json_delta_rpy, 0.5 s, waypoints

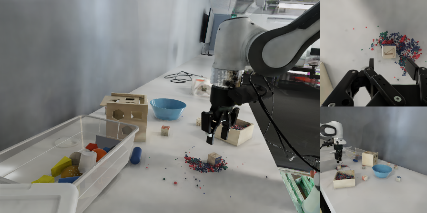R 339 -19 81, -3 -2 -100, 63 78 -3, 61. Camera 365 625 363, 23 -92 -30, -96 -27 9

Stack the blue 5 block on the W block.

{"arm": {"position": {"x": -0.9, "y": 9.0, "z": -57.9}, "rotation": {"roll": 0.7, "pitch": -1.3, "yaw": 3.3}, "grip": 0.68}}
